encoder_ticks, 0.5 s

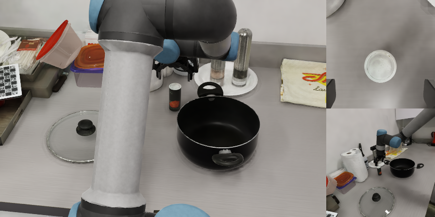R joints -184 -54 92 -142 -89 -4, 720 94 136, 24 0 -97, 0 -100 0, 85. Camera -498 -22 940, 79 10 -60, 12 -99 0
-40,1430,3097,435,1033,2008,85

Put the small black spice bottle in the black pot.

-41,1481,3076,405,1033,2007,66
